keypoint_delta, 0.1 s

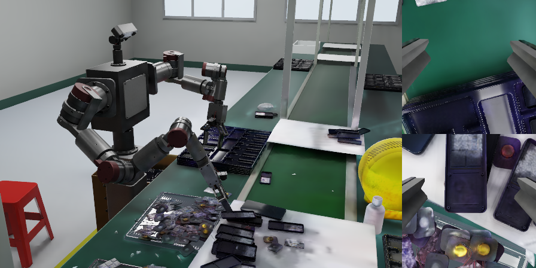R 100 751 1302, 47 88 3, 8 0 -100, 79. L 52 711 1787, -15 97 -19, -79 0 61, 70. Camera 820, 0 34 94, 100 0 0

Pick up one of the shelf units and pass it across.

R499506504501501482499497508 L500500500496500503503500498
